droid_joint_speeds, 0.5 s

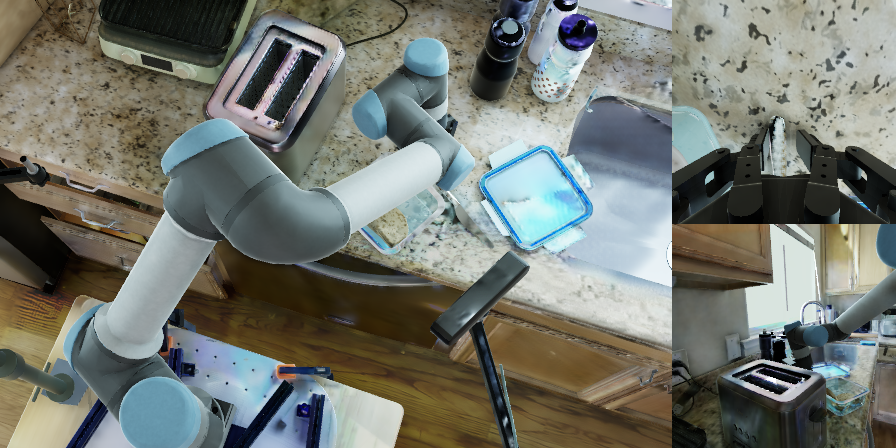R joints -209 -46 80 -119 -104 -81, 643 -275 20, -20 -17 -97, 79 -61 -5, 28. Camera -42 -302 1508, 32 10 -94, 31 -95 0

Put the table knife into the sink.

[0.00, 0.01, -0.01, 0.02, 0.01, 0.00, 0.67]
